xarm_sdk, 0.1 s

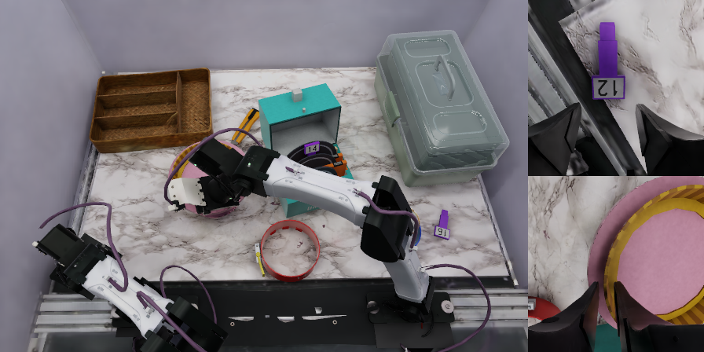R 223 155 145, 6 55 -83, 92 29 26, 15. L 83 443 48, 24 46 -86, 89 -45 0, 55. Camera -156 38 956, 48 0 -88, -1 -100 -1
right.set_servo_cartesian([222.7, 155.0, 145.3, 162.8, -29.2, 115.9])
right.set_gripper_position(152)
left.set_servo_cartesian([82.9, 443.4, 48.1, 179.7, -31.2, 63.3])
left.set_gripper_position(571)

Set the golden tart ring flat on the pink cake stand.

right.set_gripper_position(170)
left.set_servo_cartesian([83.1, 443.7, 48.3, 179.7, -31.2, 63.3])
left.set_gripper_position(584)
